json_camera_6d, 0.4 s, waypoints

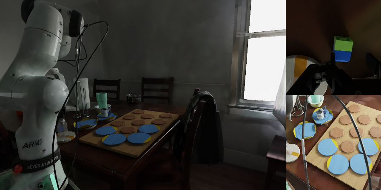R -525 179 1096, 4 97 24, 9 -24 97, 58. Camera 437, -4 -98 -21
{"arm": {"position": [-0.525, 0.179, 1.096], "rotation": [-0.995, 0.015, 0.099, 0.093, -0.239, 0.967], "gripper": 0.058}}

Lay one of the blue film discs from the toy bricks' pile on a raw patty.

{"arm": {"position": [-0.450, 0.140, 1.111], "rotation": [-0.848, 0.139, -0.512, -0.529, -0.155, 0.834], "gripper": 0.046}}
